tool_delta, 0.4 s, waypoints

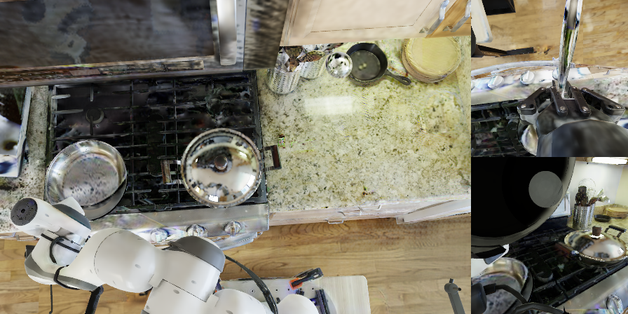R -494 1321 85, -1 99 -10, -100 0 8, 29. Camera 1421, 0 97 25, 100 0 0

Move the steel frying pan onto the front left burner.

R498499498500500500528
